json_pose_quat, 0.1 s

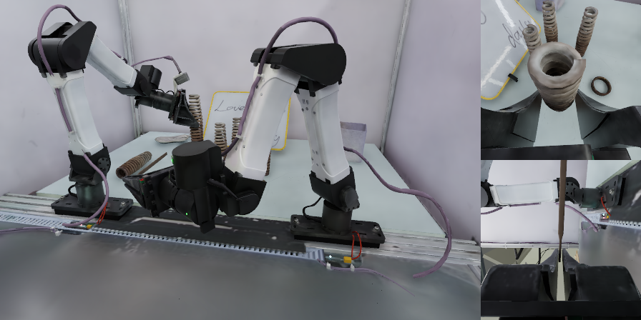R -120 105 160, 61 79 -2, 4 -5 -100, 4. L 333 127 172, 31 -90 -29, -94 -33 0, 48. Camera -598 -197 403, 92 17 -36, 18 -98 0
{"right": {"position": [-0.120, 0.105, 0.160], "rotation": [0.657, -0.682, 0.209, -0.245], "gripper": 0.004}, "left": {"position": [0.333, 0.127, 0.172], "rotation": [0.343, 0.655, -0.467, 0.485], "gripper": 0.048}}

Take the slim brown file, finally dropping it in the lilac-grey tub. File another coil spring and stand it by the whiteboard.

{"right": {"position": [-0.117, 0.102, 0.154], "rotation": [0.651, -0.686, 0.204, -0.254], "gripper": 0.000}, "left": {"position": [0.385, 0.132, 0.168], "rotation": [0.281, 0.666, -0.420, 0.549], "gripper": 0.004}}
